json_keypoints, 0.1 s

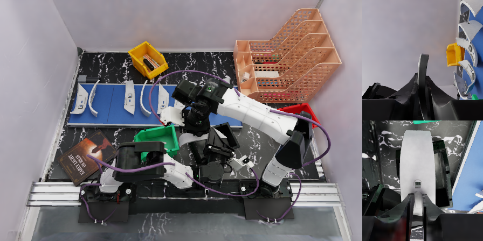R 163 -36 198, -2 24 -97, 99 10 0, 8. L 169 -93 183, 96 -27 1, 4 11 -99, 5. Camera -203 36 946, 49 -2 -87, -2 -100 1
{"right": {"points": [165.5, -64.9, 314.5, 148.7, -37.6, 198.0, 176.8, -34.7, 198.1]}, "left": {"points": [53.5, -59.9, 181.6, 169.5, -91.4, 170.6, 168.4, -94.2, 195.7]}}

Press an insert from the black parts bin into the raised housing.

{"right": {"points": [164.0, -66.6, 321.9, 153.4, -33.9, 206.5, 173.3, -31.9, 207.0]}, "left": {"points": [53.6, -57.9, 169.5, 169.2, -89.6, 159.0, 168.7, -92.0, 178.8]}}
